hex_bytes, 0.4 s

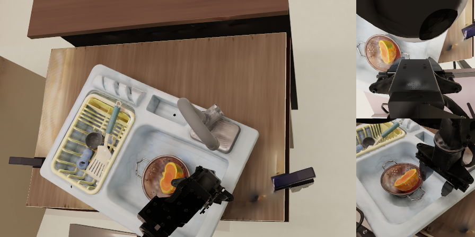R -167 662 52, -17 98 13, 94 20 -27, 35. Camera 779, -30 92 25, 95 31 0

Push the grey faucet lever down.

9B59EE762972803A144CB
